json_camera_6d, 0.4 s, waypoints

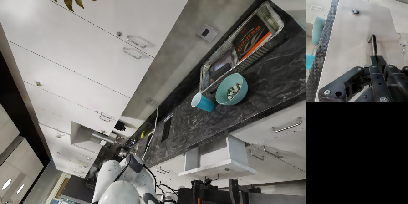R 324 460 862, 57 -78 -26, 81 59 2, 8. Camera 529, -88 -43 -20
{"arm": {"position": [0.324, 0.460, 0.862], "rotation": [-0.138, 0.224, -0.965, 0.807, 0.591, 0.021], "gripper": 0.008}}

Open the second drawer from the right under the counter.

{"arm": {"position": [0.308, 0.513, 0.822], "rotation": [-0.121, 0.241, -0.963, 0.803, 0.594, 0.048], "gripper": 0.000}}
